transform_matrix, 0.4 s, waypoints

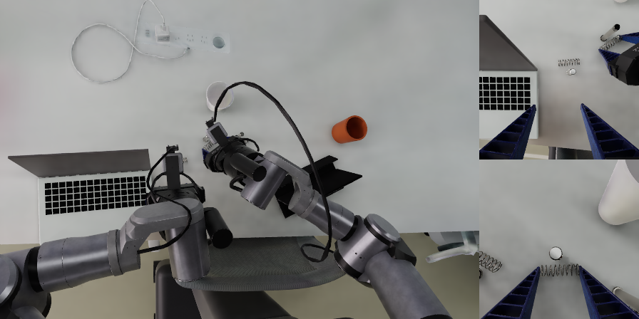R 440 53 13, 45 33 -83, 60 -80 1, 56. L 316 169 123, 37 3 -93, 9 -100 0, 64. Camera 292 202 912, 11 -25 -96, -3 -97 25
right matrix: 0.661 0.602 0.448 0.440 0.502 -0.799 0.332 0.053 0.557 0.006 -0.831 0.013; gripper: 0.056
left matrix: 0.926 0.087 0.367 0.316 0.080 -0.996 0.033 0.169 0.369 -0.001 -0.929 0.123; gripper: 0.064

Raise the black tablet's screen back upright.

right matrix: 0.658 0.607 0.445 0.434 0.507 -0.795 0.333 0.049 0.556 0.007 -0.831 0.043; gripper: 0.057
left matrix: 0.926 0.087 0.367 0.316 0.080 -0.996 0.033 0.169 0.369 -0.001 -0.930 0.123; gripper: 0.065
